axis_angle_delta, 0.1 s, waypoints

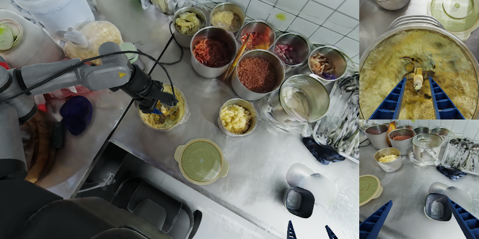R 248 -413 216, 76 30 -57, 38 -92 2, 101. L 381 170 107, 6 -46 -89, -99 -12 0, 41. Camera 223 4 839, 20 11 -97, 49 -87 0

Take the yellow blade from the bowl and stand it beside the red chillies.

left position: -0.1 0.0 -0.1; rotation: 0.27 0.87 0.41 0.1; gripper: 0.0
